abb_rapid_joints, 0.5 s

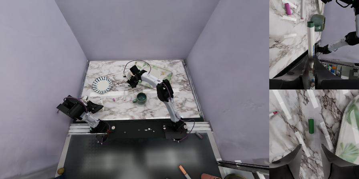R joints 38 136 114 -42 -16 -29, 409 50 38, 16 49 -86, 94 -34 -2, 38. L joints 56 98 39 -83 66 61, 161 310 109, 60 -76 -25, 10 -25 96, 11. Camera -160 42 959, 49 -1 -87, -2 -100 0
T_ROB_R: MoveAbsJ [37.6,136.2,114.4,-41.5,-16.0,-28.8], vmax, fine, tool0;
T_ROB_R: g_MoveTo 37.8;
T_ROB_L: MoveAbsJ [55.9,98.3,38.6,-83.1,66.0,60.6], vmax, fine, tool0;
T_ROB_L: g_MoveTo 11.3;

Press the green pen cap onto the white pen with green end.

T_ROB_R: MoveAbsJ [39.2,141.2,118.4,-39.3,-14.8,-28.4], vmax, fine, tool0;
T_ROB_R: g_MoveTo 22.6;
T_ROB_L: g_MoveTo 0.0;
